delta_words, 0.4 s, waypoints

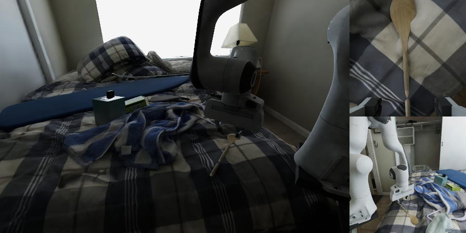R 193 339 525, -7 99 -10, 82 0 -58, 57. Camera 518, 0 46 89, 100 1 0

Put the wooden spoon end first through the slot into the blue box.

R right 3 down 10 away 2 tipaway 1 ccw 2 tipright 1 close 1
